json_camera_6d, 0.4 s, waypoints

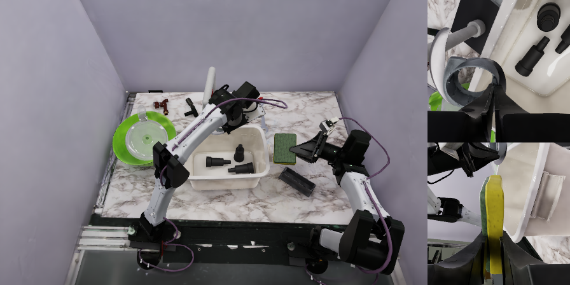R 280 22 829, -86 -37 35, 23 32 92, 13. L 51 -61 914, 13 12 98, 43 89 -16, 4. Camera 974, -3 -53 -85
{"right": {"position": [0.280, 0.022, 0.829], "rotation": [0.452, -0.871, 0.190, 0.234, 0.321, 0.918], "gripper": 0.013}, "left": {"position": [0.051, -0.061, 0.914], "rotation": [0.895, -0.440, -0.066, 0.426, 0.890, -0.162], "gripper": 0.004}}

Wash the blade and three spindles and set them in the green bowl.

{"right": {"position": [0.280, 0.022, 0.829], "rotation": [0.452, -0.872, 0.189, 0.234, 0.320, 0.918], "gripper": 0.000}, "left": {"position": [0.059, -0.058, 0.917], "rotation": [0.896, -0.441, -0.059, 0.426, 0.888, -0.174], "gripper": 0.000}}
